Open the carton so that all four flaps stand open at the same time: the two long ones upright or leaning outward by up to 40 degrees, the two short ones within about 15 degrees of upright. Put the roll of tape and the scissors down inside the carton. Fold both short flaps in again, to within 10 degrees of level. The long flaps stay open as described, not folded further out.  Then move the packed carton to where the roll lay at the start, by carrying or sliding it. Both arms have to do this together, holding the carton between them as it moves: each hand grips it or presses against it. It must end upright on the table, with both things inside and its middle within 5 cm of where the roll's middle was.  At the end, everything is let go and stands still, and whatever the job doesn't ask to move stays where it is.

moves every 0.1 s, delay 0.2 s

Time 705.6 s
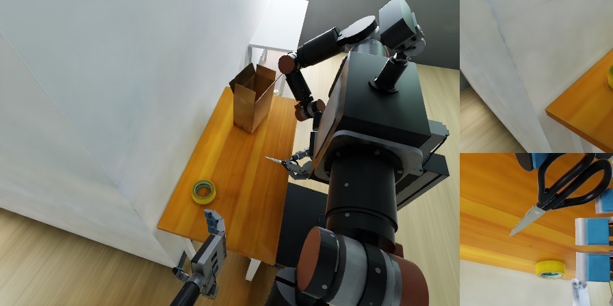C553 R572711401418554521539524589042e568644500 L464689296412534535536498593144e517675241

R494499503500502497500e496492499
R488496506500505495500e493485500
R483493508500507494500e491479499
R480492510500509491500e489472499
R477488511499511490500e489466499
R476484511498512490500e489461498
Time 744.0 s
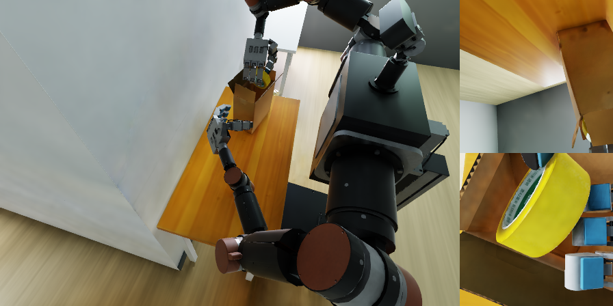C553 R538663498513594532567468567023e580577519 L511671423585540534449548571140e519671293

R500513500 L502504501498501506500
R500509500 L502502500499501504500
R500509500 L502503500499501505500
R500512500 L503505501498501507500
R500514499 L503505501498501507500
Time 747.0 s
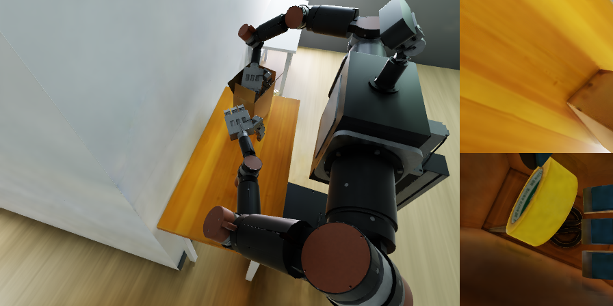C553 R537698497514594532567468567042e571601519 L522688427523597508433510573140e509659300

R500494500
R500488500
R500486501
R500486501
R500492501
R500492501
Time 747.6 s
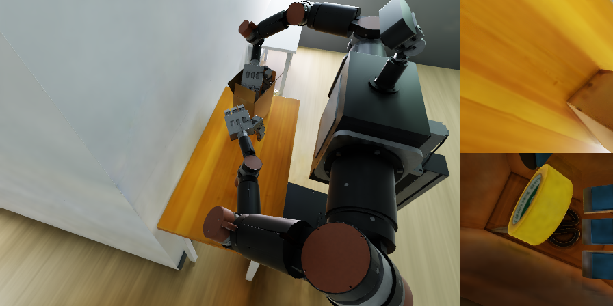C553 R537693497514594532567468567042e572598519 L522688427523597508433510573140e509659300

R500488501
R500486501
R500486501
R500491501
R500491500
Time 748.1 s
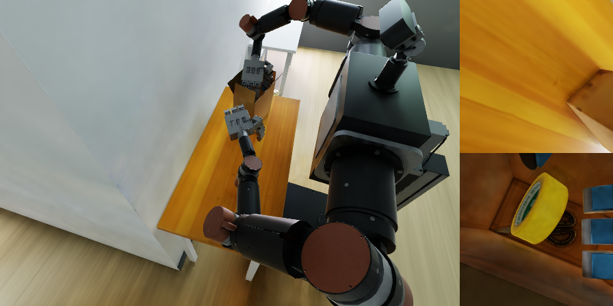C553 R537687497514594532567468567042e573593519 L522688427523597508433510573140e509659300

R501487501
R501486501
R500487501
R500486501
R500486501
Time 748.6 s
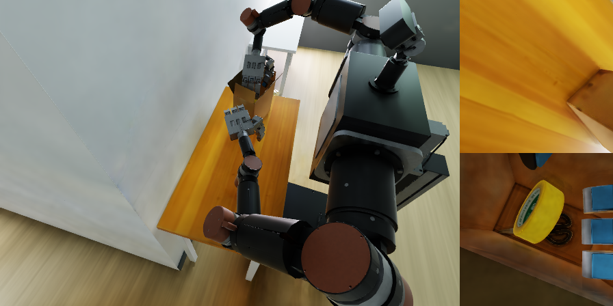C553 R538681497514594532567468567042e575588519 L522688427523597508433510573140e509659300

R500491501
R500491501
R500488501
R500487500
R500486500
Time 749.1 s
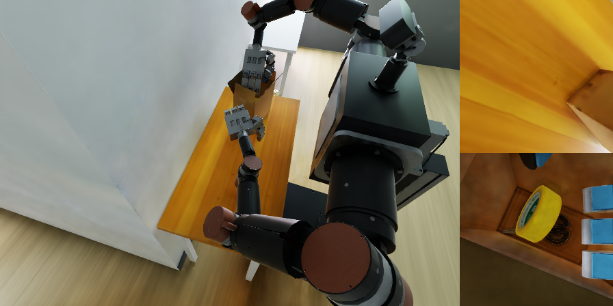C553 R538673498514594532567468567042e577583519 L522688427523597508433510573140e509659300

R500486501
R500487501
R500490500
R499489499500500500518
R499487499500500500518
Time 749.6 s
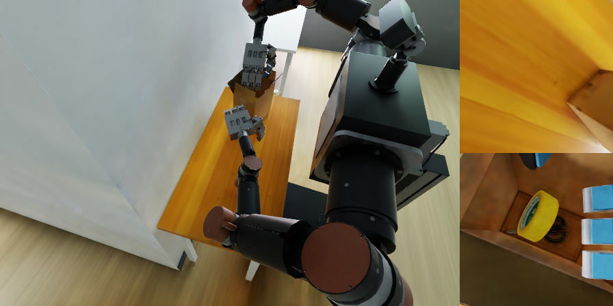C553 R538667498514594532567468566042e579579519 L522688427523597508433510573140e509659300

R498487499500500501508
R498486499
R499487499
R499488499
R499489499
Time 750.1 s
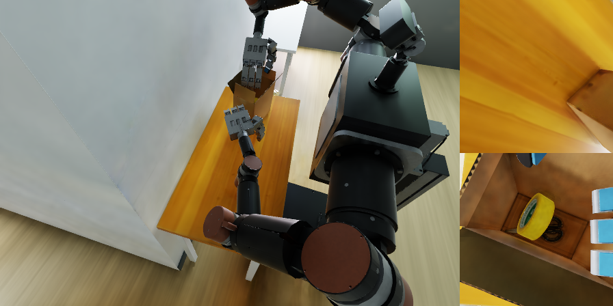C553 R537659497513594532568468566059e580575518 L522688427523597508433510573140e509659300

R499493500
R499494500500500500517
R499492499500500500517
R499492499500500500507
R499493500
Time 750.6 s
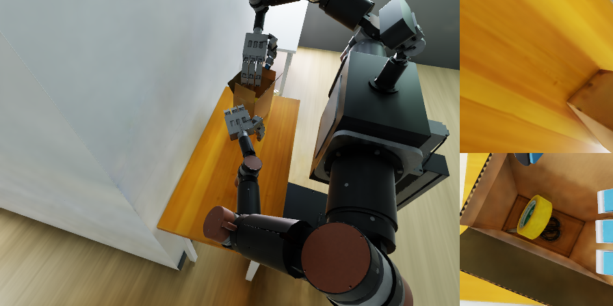C553 R537655497513594531568468566071e581573517 L522688427523597508433510573140e509659300

R499494500
R499494499
R499495499
R499496500
R500496500
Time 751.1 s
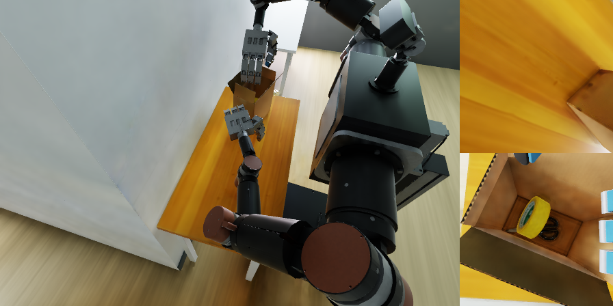C553 R536652497514594531568468566074e582572517 L522688427523597508433510573140e509659300

R500496500
R500496500
R499497500
R499497500
R500497499
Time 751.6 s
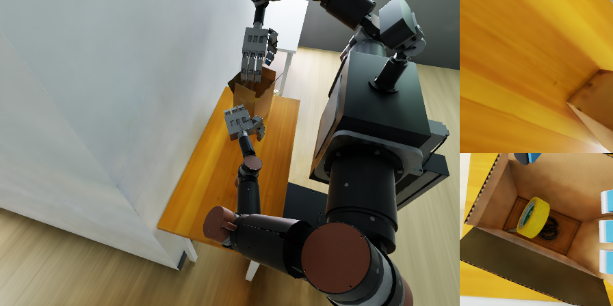C553 R536650497513594531568468566074e582571516 L522688427523597508433510573140e509659300

R500498499
R500498500
R500498500
R500498500
R500497500
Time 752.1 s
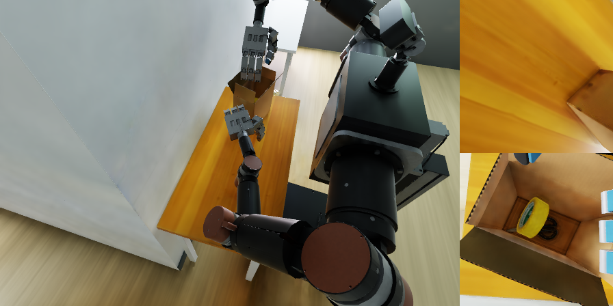C553 R536648496513594531568468566074e582570516 L522688427523597508433510573140e509659300

R499497500
R499498500
R500498500
R500498499
R500498499
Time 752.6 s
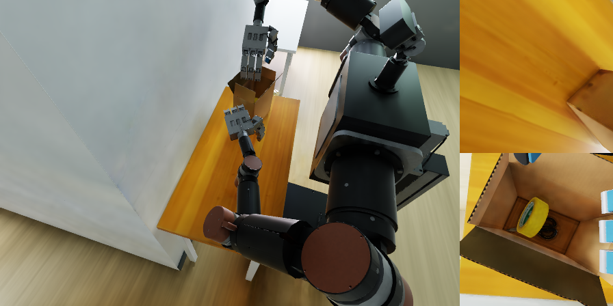C553 R536647496513594531568468566074e583570516 L522688427523597508433510573140e509659300

hold
hold
hold
hold
R494502498499504501535
R489503496497508501535
